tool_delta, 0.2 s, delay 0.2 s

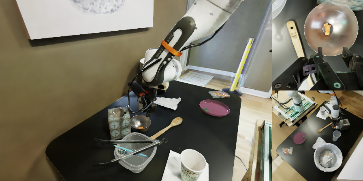R 44 453 589, -11 99 -5, -36 1 93, 42. Camera 567, -1 47 88, 100 3 0

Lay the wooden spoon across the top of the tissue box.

R437460491502490479501
